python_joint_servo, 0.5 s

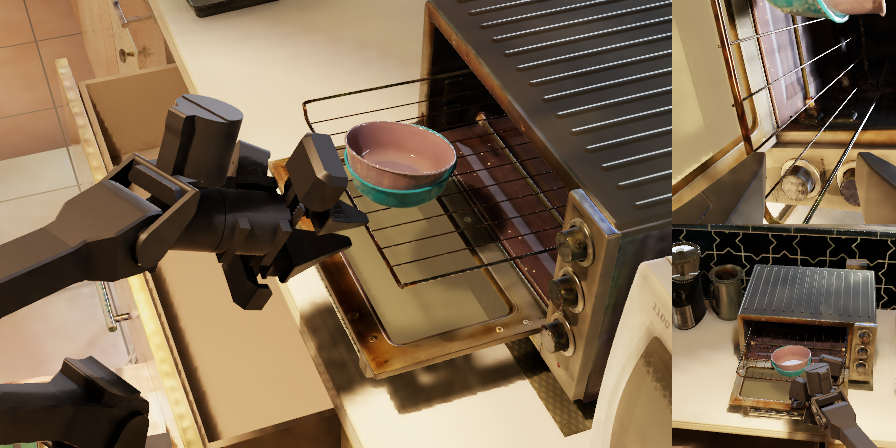R joints 37 41 29 -14 24 -66, 262 107 197, 90 17 -41, 43 -14 89, 30. Camera 73 -652 902, 17 73 -67, 97 -23 0
arm.servo_j([0.639, 0.712, 0.500, -0.250, 0.413, -1.158])
arm.gripper.move(0.030)

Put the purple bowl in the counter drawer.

arm.servo_j([0.670, 0.866, 0.780, -0.539, 0.393, -0.751])
